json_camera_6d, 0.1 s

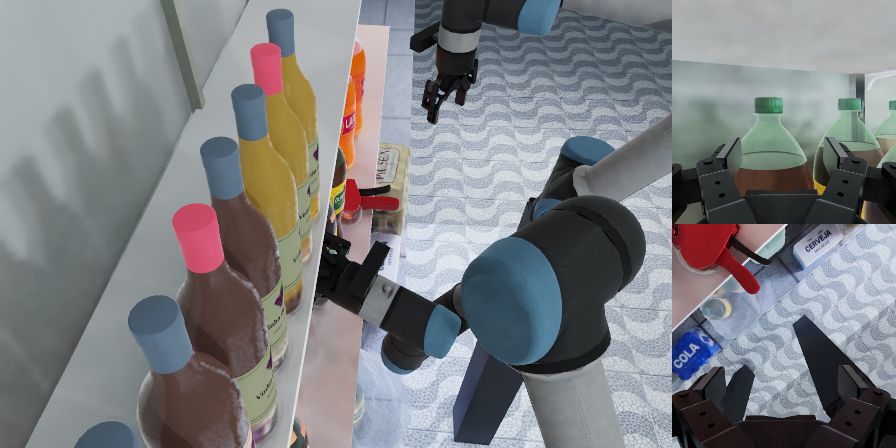R 232 -238 1144, 2 67 74, 72 -52 46, 85. L -85 43 893, -88 -45 17, 45 -66 60, 62. Camera 982, 0 -68 -73
{"right": {"position": [0.232, -0.238, 1.144], "rotation": [-0.691, -0.527, 0.495, 0.722, -0.518, 0.458], "gripper": 0.085}, "left": {"position": [-0.085, 0.043, 0.893], "rotation": [0.155, -0.603, -0.783, 0.451, -0.662, 0.599], "gripper": 0.062}}

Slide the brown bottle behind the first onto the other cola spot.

{"right": {"position": [0.232, -0.238, 1.144], "rotation": [-0.691, -0.527, 0.495, 0.722, -0.518, 0.458], "gripper": 0.085}, "left": {"position": [-0.113, 0.025, 0.866], "rotation": [0.248, -0.567, -0.786, 0.459, -0.645, 0.610], "gripper": 0.062}}
